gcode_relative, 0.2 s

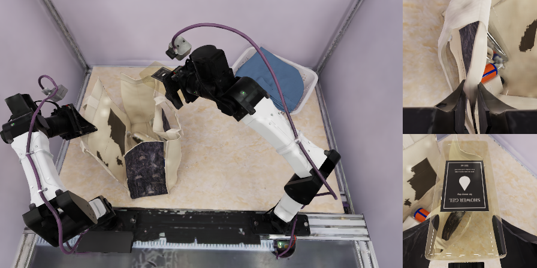R 309 45 395, 58 69 -42, 76 -65 -1, 73. L 253 338 252, 66 -38 -64, -3 -87 49, 12. Camera -159 -41 965, 48 2 -88, 2 -100 -1

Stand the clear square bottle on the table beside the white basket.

T1 G91 G1 X3.1 Y-21.3 Z0.0 A-1.4 B0.0 C-0.8 S32.3
T2 G91 G1 X0.0 Y0.0 Z0.0 A0.0 B0.0 C0.0 S0.0
